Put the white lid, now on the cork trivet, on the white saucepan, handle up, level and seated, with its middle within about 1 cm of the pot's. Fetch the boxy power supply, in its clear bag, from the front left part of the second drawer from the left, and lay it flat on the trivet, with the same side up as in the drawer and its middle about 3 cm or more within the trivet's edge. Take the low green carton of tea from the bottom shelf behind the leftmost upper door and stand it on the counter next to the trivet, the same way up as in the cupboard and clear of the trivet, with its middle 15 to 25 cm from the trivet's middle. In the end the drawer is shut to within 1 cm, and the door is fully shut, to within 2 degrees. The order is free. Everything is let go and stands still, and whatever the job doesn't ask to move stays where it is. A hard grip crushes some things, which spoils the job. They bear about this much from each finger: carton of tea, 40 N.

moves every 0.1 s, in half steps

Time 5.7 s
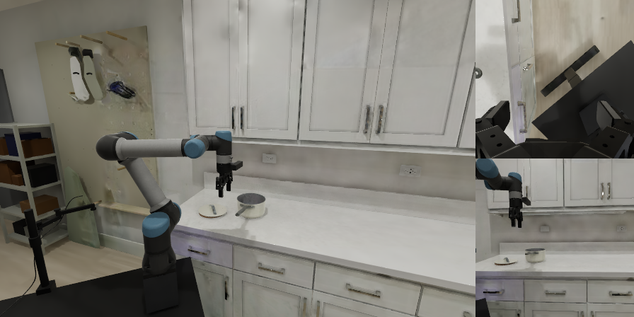C513 R486602504501600498463499407085

R499500514502500499500
R499500529504500499500
R499498566511500496500
R498498594515498495500
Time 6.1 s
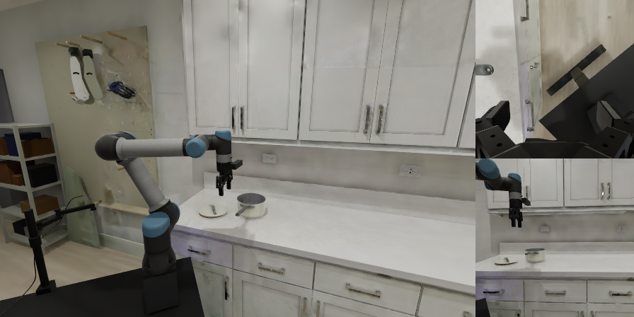C513 R486601512502600502463503407085

R496496631522498493500
R496496647527498492500
R495496657529498492500
R495498657527498492500
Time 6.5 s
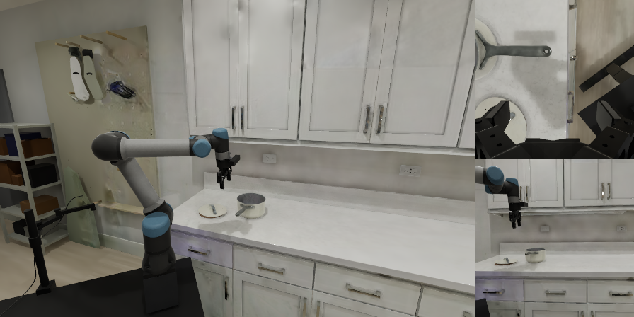C513 R486600535507598517465518408085

R495500641522498493500
R495498624520498493500
R494500585515498495500
R495502556511498498500
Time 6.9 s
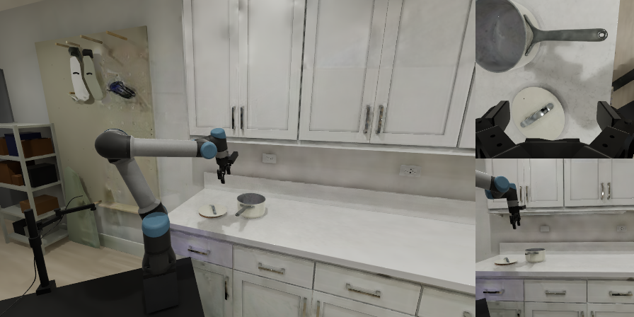C513 R486599559512594531467533411085

R496504524
R498504510
R498504501
R498504501
hold
R498504500
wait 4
R493508511498506501500
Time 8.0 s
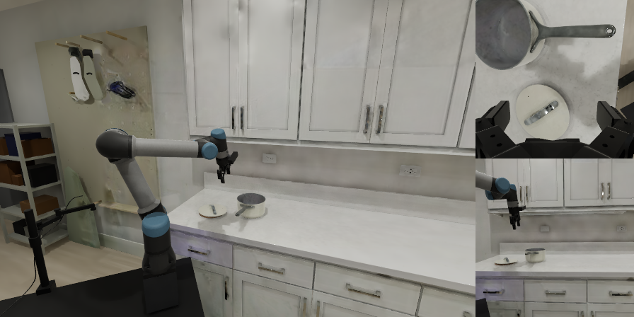C513 R485600561512594532467534412085

R489516520497510503500
R476536548494524507492
R466550566491532510492
R451570593487546513484
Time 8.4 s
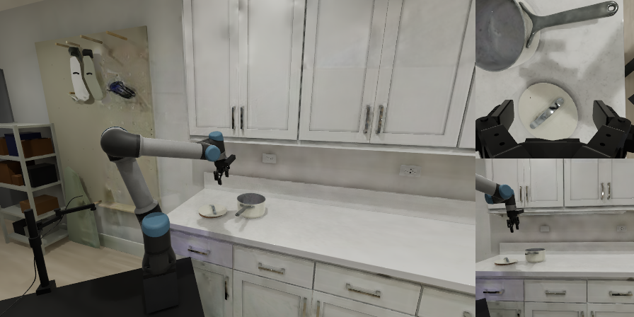C513 R480607570511596526452528417077

R444578604484552515491
R440584615484556515483
R440582615484556515491
R442582616484556515484
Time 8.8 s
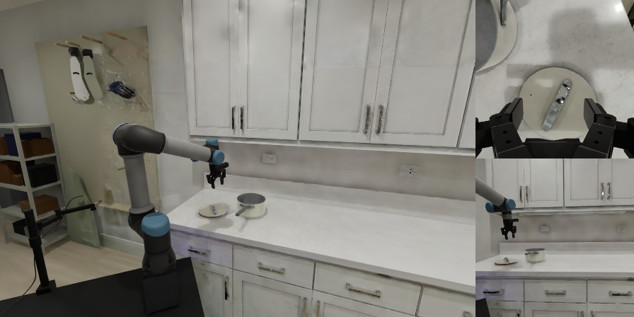C513 R469622591508599512424514437060

R442580616484556515491
R446590604486550515484
R451600595487546513492
R469606562492530508493
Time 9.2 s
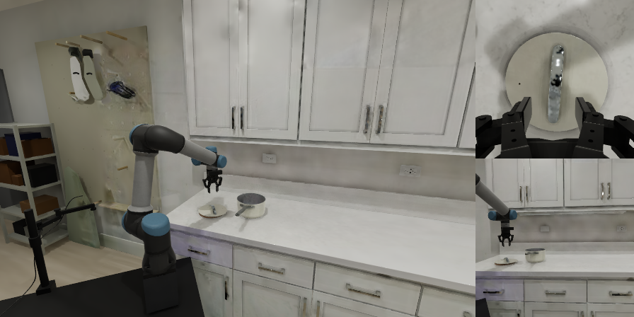C513 R459640609501600501407501463044

R482606539495518503500
R495578513
R499554506
R500522500
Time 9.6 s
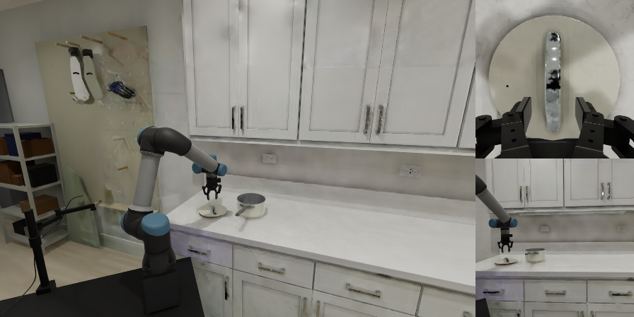C513 R458653612500600500405500468044

R500510500
hold
hold
R502516500
R500530500
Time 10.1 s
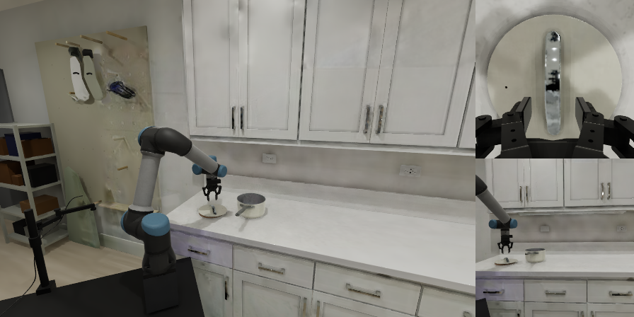C513 R458655612500600500405500468044

R500552500
R500564500
R500562500
R500550500
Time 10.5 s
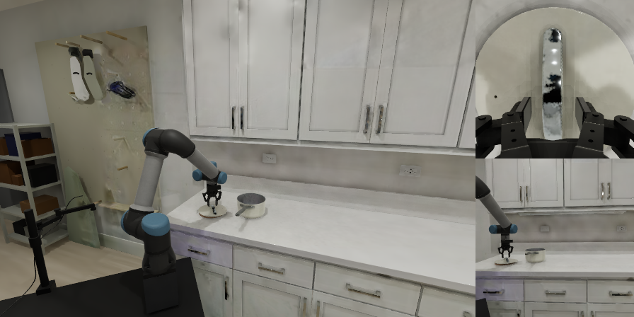C513 R458665612500600500405500468044

R500524500500500502460
R500510500500500502460
R500500500500500500460
R502500500500500498471
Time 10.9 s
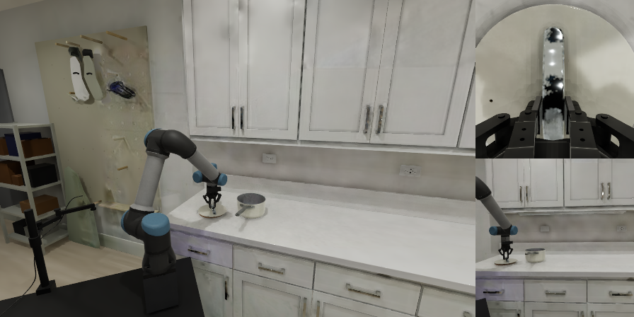C513 R458668612500600500405500468020

R500500500500500500479
R500500500500500500479
R500500498500500500479
hold
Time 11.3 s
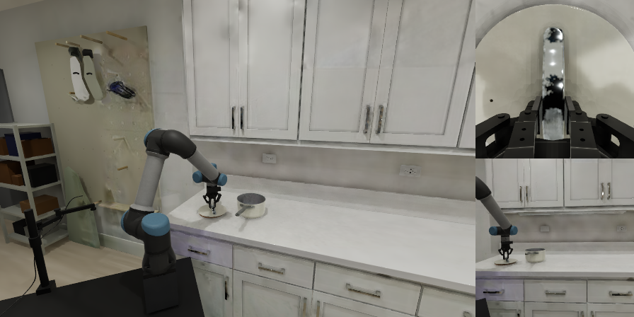C513 R458668612500600500405500468021

hold
R500486500
R500474500
R504438501
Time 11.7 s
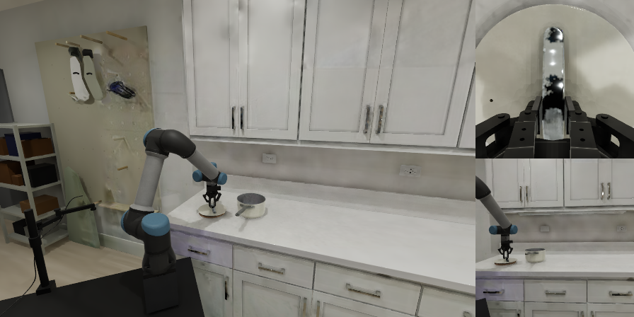C513 R458666612500600499405499468021

R508412500
R524378502
R537366501502498500490
R568380500502492499490
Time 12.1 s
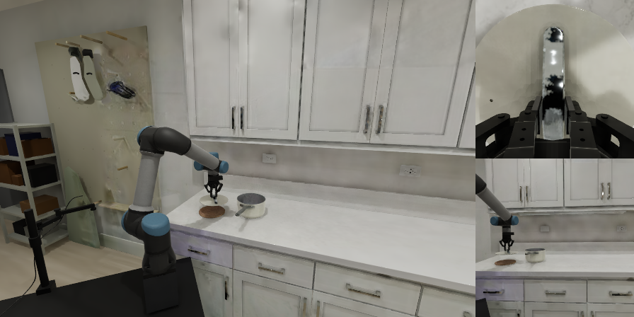C513 R462646611499600499406499467021

R589406497502486499490
R623448494500482498490
R640472492500478500490
R653494489500476500490
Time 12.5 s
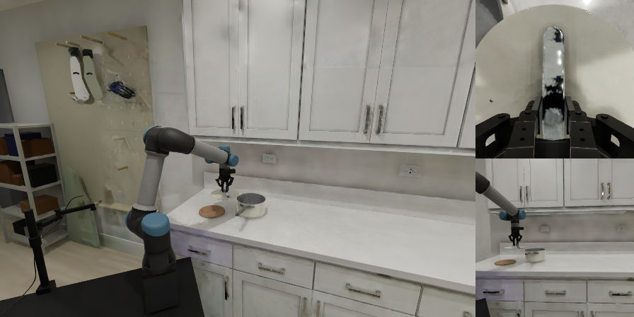C513 R484637610499600499410499456020

R653496489502476499490
R650500491502476499490
R650500491502476500490
R634500491500478500490
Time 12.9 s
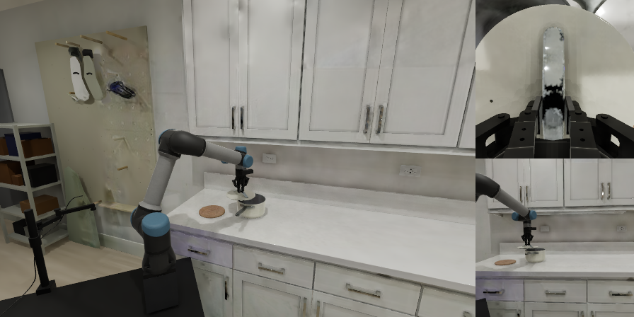C513 R511637608499600499418499442020

R617500493500482500490
R579500496500488498490
R556498497500492500490
R525496498
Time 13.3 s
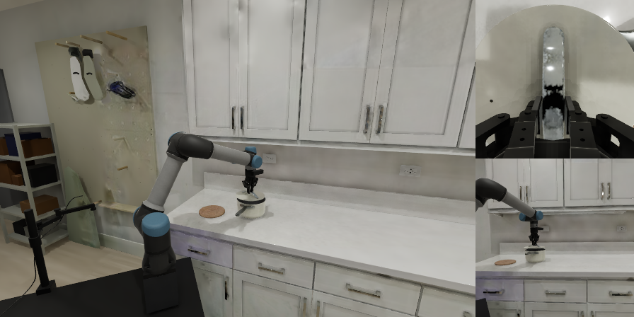C513 R525638607499600499423499436020

R513496499
R502496500
R502496500
R504496501
R504494501
R502496500
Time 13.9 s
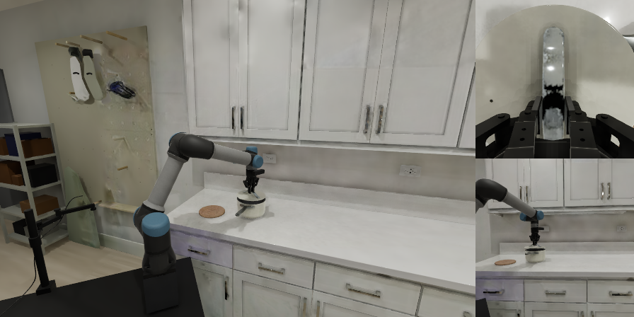C513 R526638607499600499423499436020

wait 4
R501508502
R501520502
R501528502
R500530500
R498520500500500500523
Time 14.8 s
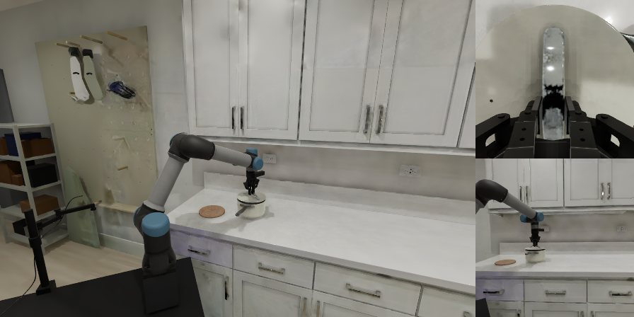C513 R526641607500600500423500436020

R498512500500500500523
R498506500500500500523
R498506500500500502516
R498506500500500502505
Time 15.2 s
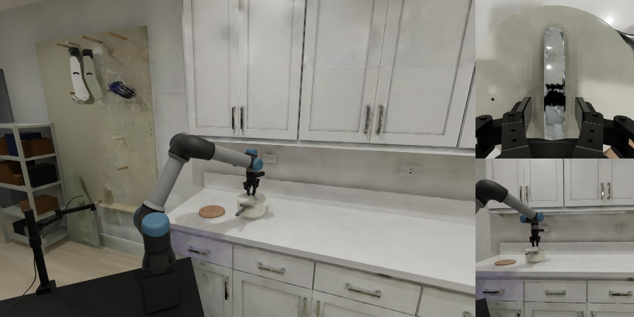C513 R526642607500600500423500436043

R498506500
R498504500
R498504500
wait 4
R500488500
R500476500
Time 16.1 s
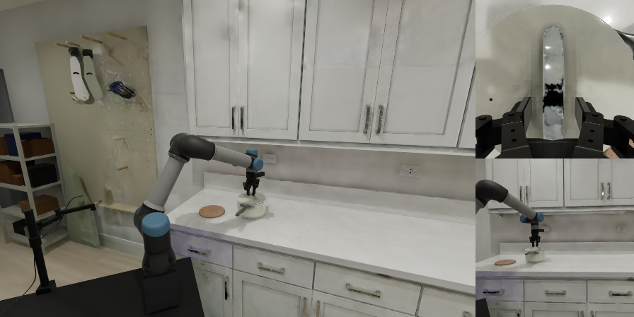C513 R526641607499600499423499436044

R501464486504500499500
R503458472507500496500
R507466436516500494500
R509478410521498491500
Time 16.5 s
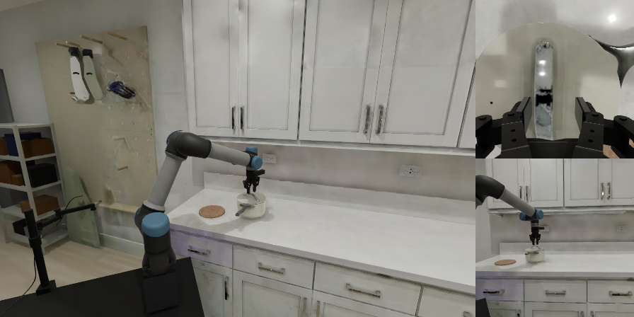C513 R526636600501600505423504436044

R513486376526494488500
R514484364526490486500
R515486351524484485500
R516490354520480484500
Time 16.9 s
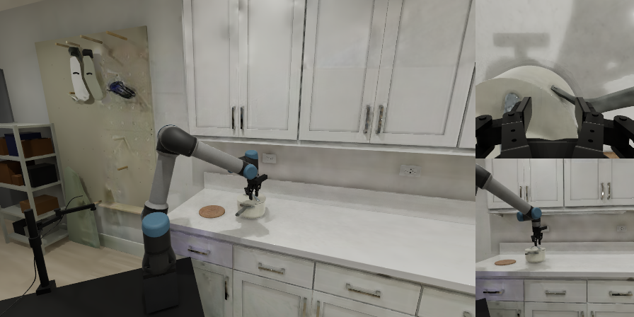C513 R528635574508597521429520432044

R517494352514476483500
R517494352512474484500
R517496352512472484500
R517496352512472484500
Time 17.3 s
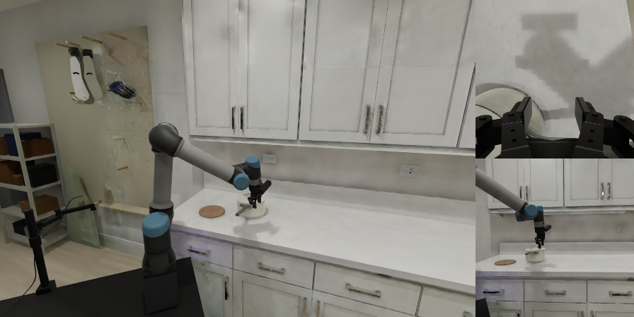C513 R531635547512594531444532424044

R518508354512472482500
R518520354512472482500
R520548365514476483500
R520566373516478483500
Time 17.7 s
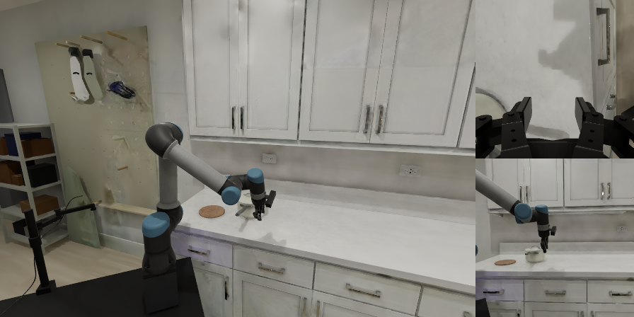C513 R534640524515590540460543419044

R521594396516484485495
R519610410515488487495
R519628437514494491491
R518636451514496493500
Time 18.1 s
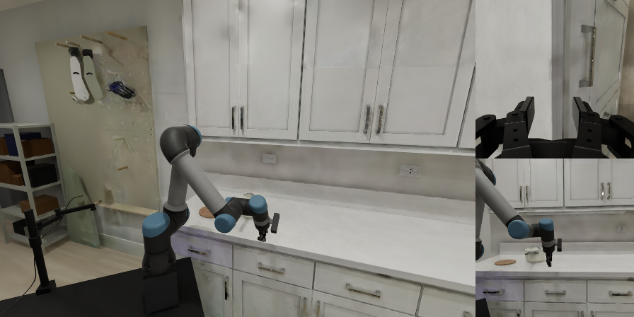C513 R538662506519584551471555422036

R517642463514498495493
R516644467514500495500
R515626473512500495494
R514610477509500496500
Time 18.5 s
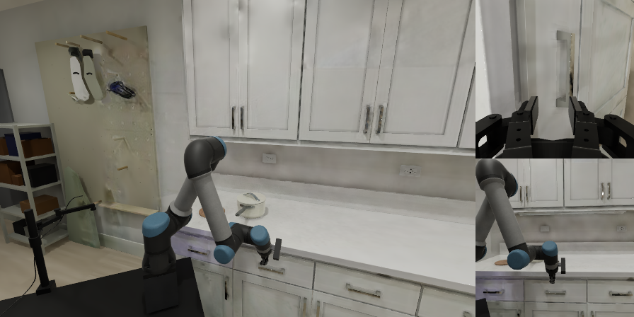C513 R540685501521579558473561426031

R510574482507500498500
R507550487
R506518493
R505506495
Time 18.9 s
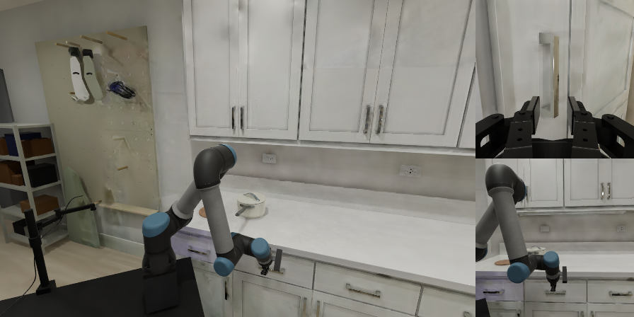C513 R541696499521577560473564428028

R505498497
R503498497
R503498497
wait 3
R504510507
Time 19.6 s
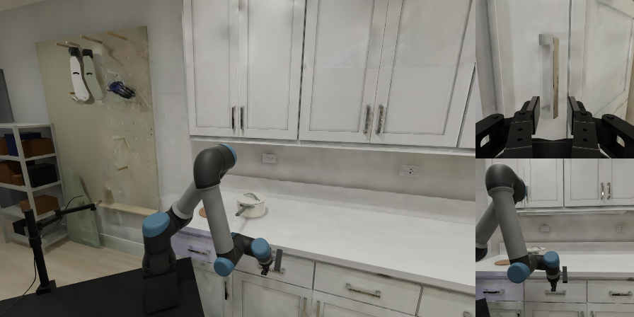C513 R542696499522577560473564428028

R508520516
R515550539
R520570554
R521580560
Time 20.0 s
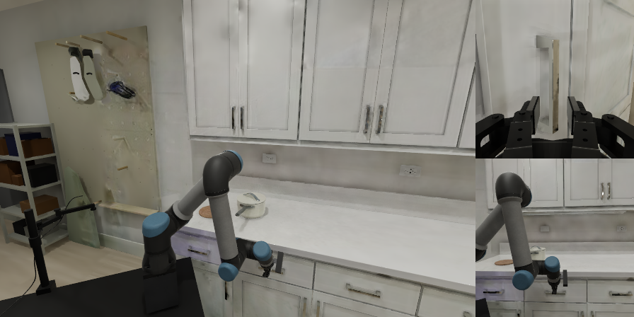C513 R544704504522577560473564428028

R517574558
R512556544
R508542535
R504530519
